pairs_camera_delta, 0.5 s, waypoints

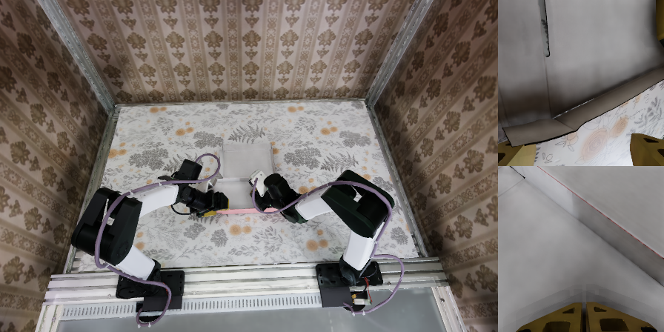R 20 94 1019, -55 -13 82, 70 -61 37, 0. L -99 149 953, 63 40 67, 78 -36 -51, 52. Camera 935, 1 -52 -86

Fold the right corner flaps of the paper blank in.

R: position x=+12 y=+19 z=+10 rotation rx=-4.0 ry=+3.1 rz=-1.9 | L: position x=+14 y=-15 z=+9 rotation rx=+0.6 ry=-0.2 rz=+0.3 grip=+1
